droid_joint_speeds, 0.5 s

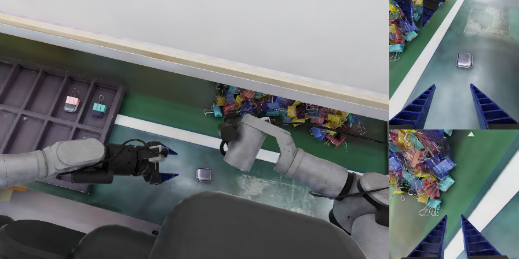R joints -62 -31 69 -94 -34 72 52, 427 -24 60, 44 4 -90, -79 -46 -41, 27. L joints -20 72 -62 -108 -44 -14 10, 266 125 57, 25 -77 -58, -95 -31 0, 67. Camera 130 26 876, 31 8 -95, 25 -97 0

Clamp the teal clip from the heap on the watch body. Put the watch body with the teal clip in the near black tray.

[-0.03, 0.02, 0.10, 0.17, 0.22, -0.15, -0.08, 0.75, -0.29, -0.10, -0.29, 0.04, 0.04, 0.03, 0.04, 0.35]
